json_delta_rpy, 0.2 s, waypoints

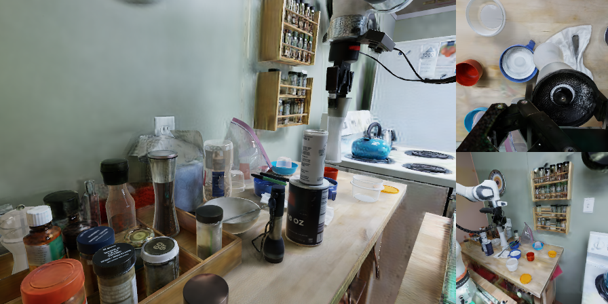R 369 15 300, 2 0 -100, -2 100 0, 61. Camera 110 721 313, 68 -70 -22, -72 -70 2

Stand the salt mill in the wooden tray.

{"arm": {"position": {"x": 20.3, "y": 35.0, "z": 20.2}, "rotation": {"roll": 0.0, "pitch": 1.1, "yaw": -1.5}, "grip": 0.46}}
